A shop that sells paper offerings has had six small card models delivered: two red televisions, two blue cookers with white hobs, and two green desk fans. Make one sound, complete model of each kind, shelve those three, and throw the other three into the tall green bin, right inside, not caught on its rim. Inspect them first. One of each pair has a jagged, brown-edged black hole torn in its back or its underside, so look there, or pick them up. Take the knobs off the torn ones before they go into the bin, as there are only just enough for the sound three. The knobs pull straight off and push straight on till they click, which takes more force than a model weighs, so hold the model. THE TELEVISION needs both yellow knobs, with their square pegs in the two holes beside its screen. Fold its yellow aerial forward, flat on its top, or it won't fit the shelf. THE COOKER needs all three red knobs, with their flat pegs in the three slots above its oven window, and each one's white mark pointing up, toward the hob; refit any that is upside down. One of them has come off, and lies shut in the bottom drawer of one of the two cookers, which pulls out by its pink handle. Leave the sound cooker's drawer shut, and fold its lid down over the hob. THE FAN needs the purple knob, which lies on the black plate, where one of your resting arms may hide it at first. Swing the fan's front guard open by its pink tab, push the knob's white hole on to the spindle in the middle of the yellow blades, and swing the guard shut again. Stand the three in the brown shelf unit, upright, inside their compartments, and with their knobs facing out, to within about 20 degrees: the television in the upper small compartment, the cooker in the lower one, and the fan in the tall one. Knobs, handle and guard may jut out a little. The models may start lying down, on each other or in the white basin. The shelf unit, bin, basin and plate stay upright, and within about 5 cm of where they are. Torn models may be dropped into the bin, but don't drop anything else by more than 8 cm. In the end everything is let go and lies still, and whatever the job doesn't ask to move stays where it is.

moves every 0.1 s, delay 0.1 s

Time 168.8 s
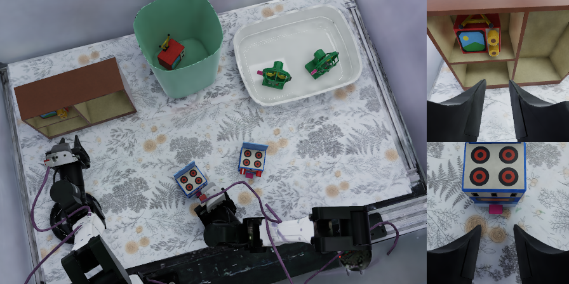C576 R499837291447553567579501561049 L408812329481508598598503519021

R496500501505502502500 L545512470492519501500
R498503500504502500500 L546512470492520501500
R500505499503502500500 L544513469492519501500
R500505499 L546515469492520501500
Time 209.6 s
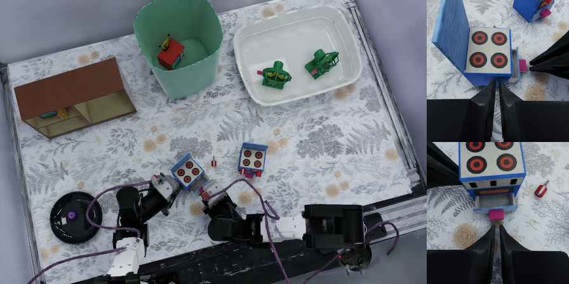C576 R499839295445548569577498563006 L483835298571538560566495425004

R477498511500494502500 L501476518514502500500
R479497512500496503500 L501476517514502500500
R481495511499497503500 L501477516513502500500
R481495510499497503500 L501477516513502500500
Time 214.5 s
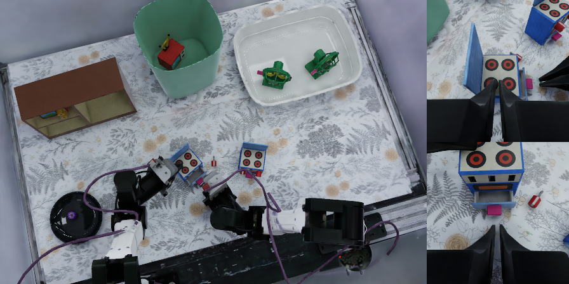C576 R499840301444547568577499564006 L484827311573529561563504422004

R476496517499497501500 L501510498
R478494517 L500510497
R482495515 L500509497
R484496513 L500509497
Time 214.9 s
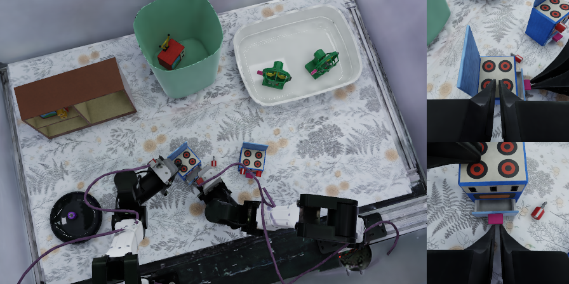C576 R495840305444548567577500564006 L484827312574529561563504422004

R485496512 L500509497
R486496510 L500508497
R489496508 L500508496
R490496507 L500508496
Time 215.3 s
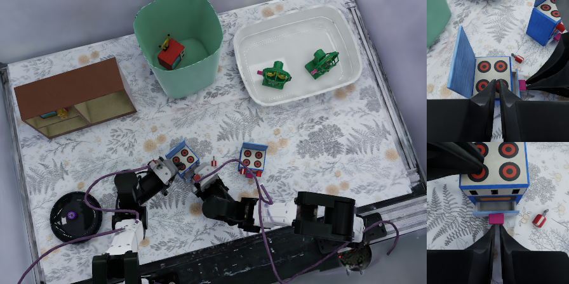C576 R493840306443548567576500565006 L484827312574528562563506422004

R491496506 L500508496496500500500
R496496501 L500507496496500500500
R500496496 L500507496496500500500
R504496492 L500507496496500500500
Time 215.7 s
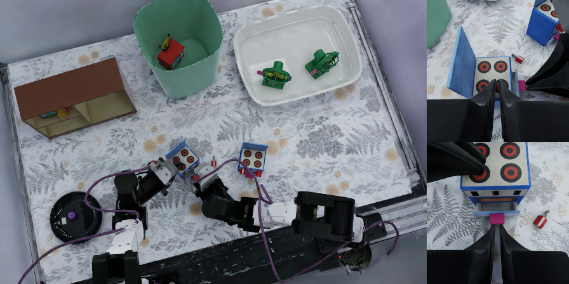C576 R493840306443548567576500565006 L484827312574527562563507422004

R505496492 L500507496496500500500
R508497491 L501507496496500500500
R507494490 L501507496496500500500
R507491489 L500507496496500500500
R506489490500500503500 L500507496496500500500
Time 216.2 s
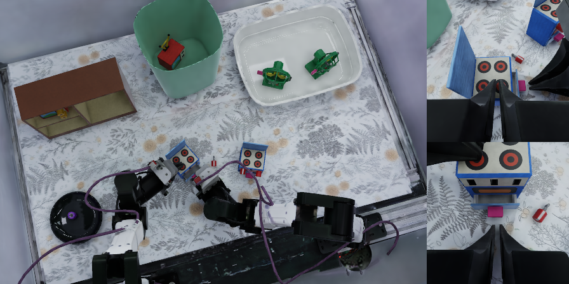C576 R495842305443550566575498566006 L484827312574527562563507422004

R507489491500501503500 L500507496496500500500
R507489492500501504500 L500507496496500500500
R506489493500502504500 L500507496496500500500
R504489495500502504500 L500507496496500500500
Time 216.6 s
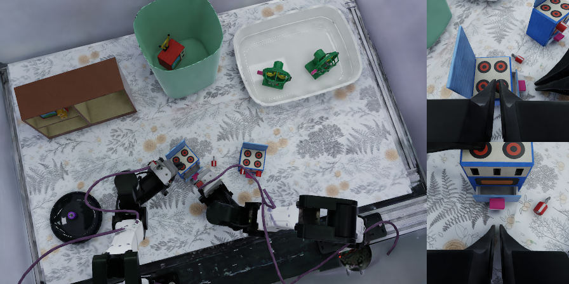C576 R497842302443550565574497567006 L484827312574527562563507422004

R501489497500502504500 L500507496496500500500
R501489499500502504500 L500507496496500500500
R501489499500501503500 L500507496496500500500
R501489499500501503500 L500507496496500500500
